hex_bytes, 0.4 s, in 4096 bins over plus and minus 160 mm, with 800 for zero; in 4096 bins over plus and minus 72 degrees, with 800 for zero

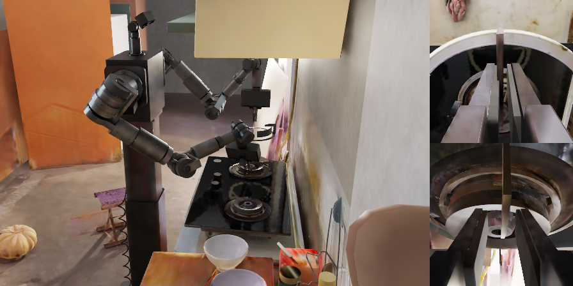R 153 802 1891, 19 83 53, -94 0 33, 16. L 211 651 2155, -1 100 0, 99 1 -13, 4. Camera 960, 0 34 94, 100 0 0

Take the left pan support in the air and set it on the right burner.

8067E67DD8037FC7FDB1B800800800800800800FFF
